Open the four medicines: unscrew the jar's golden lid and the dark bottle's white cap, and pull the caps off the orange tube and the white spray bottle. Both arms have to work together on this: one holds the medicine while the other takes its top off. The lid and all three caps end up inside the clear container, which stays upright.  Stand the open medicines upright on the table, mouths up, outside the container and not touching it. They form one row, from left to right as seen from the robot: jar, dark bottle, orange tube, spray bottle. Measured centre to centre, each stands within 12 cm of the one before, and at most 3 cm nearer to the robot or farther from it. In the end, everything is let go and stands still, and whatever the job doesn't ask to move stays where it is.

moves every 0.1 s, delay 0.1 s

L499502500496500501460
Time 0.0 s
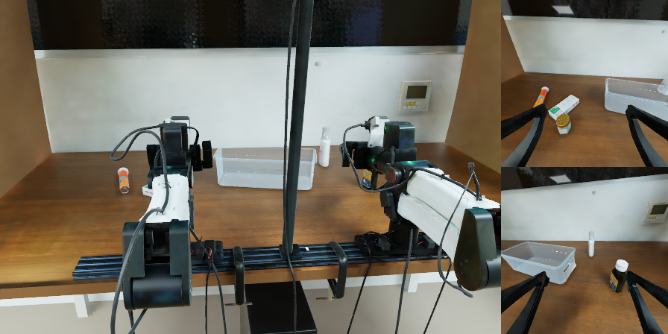C522 R571585500480511597598504519104 L454581488490508599599496510104

L498505500491499502460
L495505501483499503482
L492497501480498504500
L489492503477498505500
L488492505476499505500
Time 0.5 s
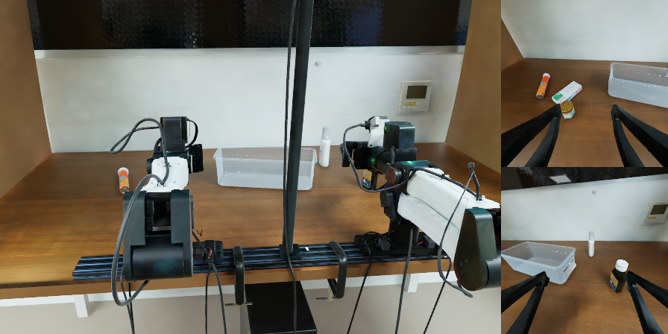C522 R571585500480511597598504519104 L452587488488532594599500513064

L487494508476500504500
L487495510476501503500
L488497512476502502500
L487497513476503501500
L486500515477503500500
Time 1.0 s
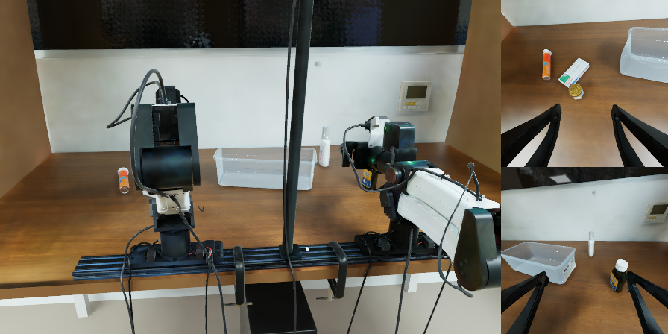C522 R571585500480511597598504519104 L447590490486568572599507513064

L485501516477504499500
L484504516477504498500
L483507517477504497500
L484507517481504496500
L484508517483504495500
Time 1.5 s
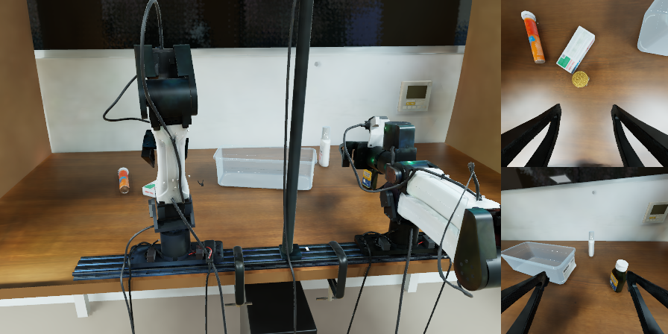C522 R571585500480511597598504519104 L441596493492592538600505508064

L487506515488503496500
L489504514492503497500
L492501511496502498500
L494499509498502498500
L496497507
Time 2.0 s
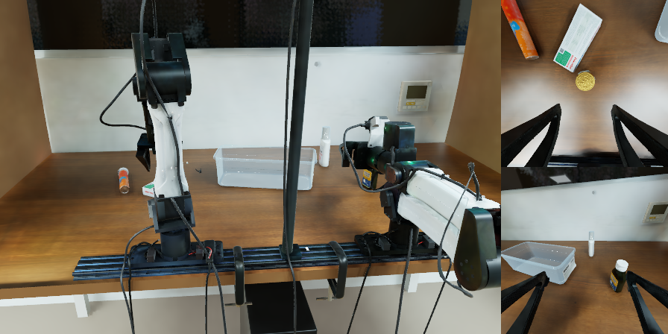C522 R571585500480511597598504519104 L437600497497598521600502505064

L497496506
L497496505
L497496505
L498496505
L498497504
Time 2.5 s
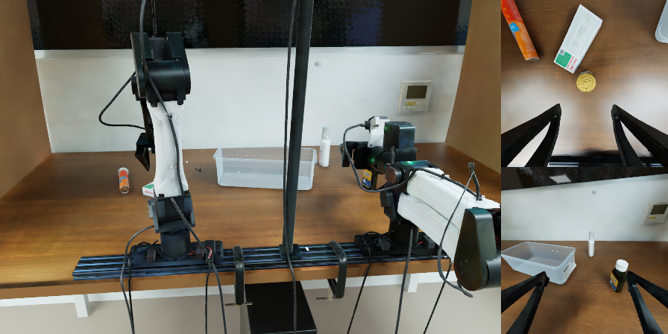C522 R571585500480511597598504519104 L436600498498598520600501504064

L499499502
hold
hold
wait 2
L500509502497503501500
L499518504494507502500
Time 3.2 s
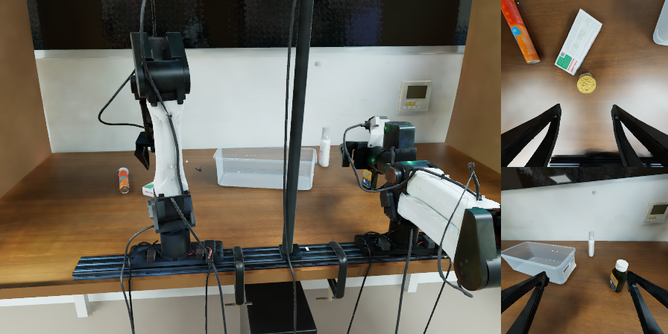C522 R571585500480511597598504519104 L436600499499598521600500503064

L499528505490510502500
L499531507489513503500
L499530508490513504500
L499529509491513504500
L499521507493511504500
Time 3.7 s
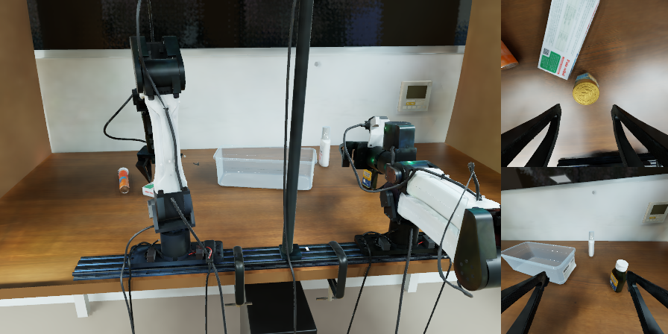C522 R571585500480511597598504519104 L436612500503600506600498492064

L499515506496508504500
L499506505499505504500
L499502504500503503500
L499501504500503503500
L499501503500502503500
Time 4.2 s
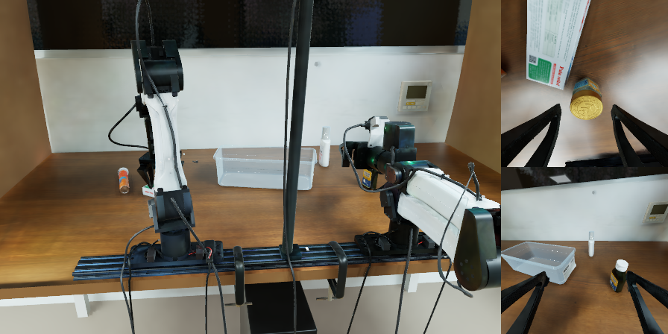C522 R571585500480511597598504519104 L436616501502600501599498485064

L500502501500502503500
L500502501500502503500
hold
hold
L500502499
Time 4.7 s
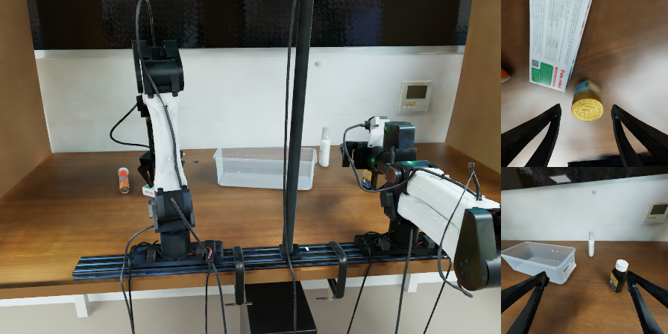C522 R571585500480511597598504519104 L436616502500600501599500484064

L500502498
L501501498
L501501498
L501501498
L501501498
L501501498
L501501498
L501501498
L501501498
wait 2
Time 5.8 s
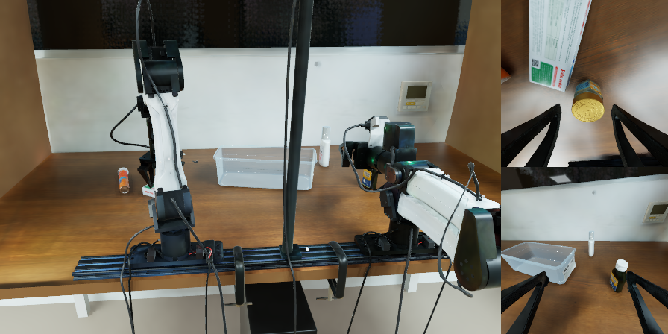C522 R571585500480511597598504519104 L436617502499600500599501483064

hold
hold
R492499500499497499460 L500500501500500499460
R484498501498493499460 L500500501500500499460
R469498501496487497479 L500500501500500500460
R459496500495483496500 L500499501500499500461
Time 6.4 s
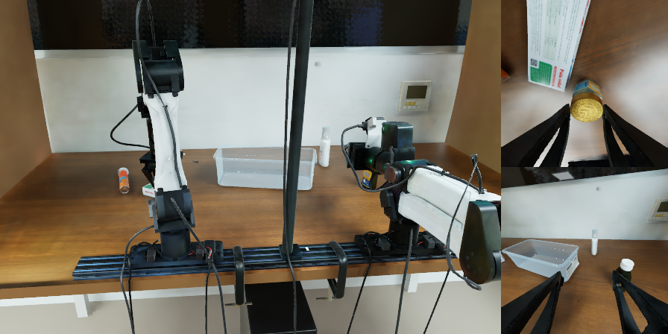C522 R568587500475514596597504524065 L436617502499600500599501483040

R451492499495480496500 L501491498499501499461
R449486499496480496500 L502482496498502498461
R447486499496481496500 L503478492498513492490
R446487499497481496500 L501474494502523487490
R445487500498483497500 L500476491505532480490
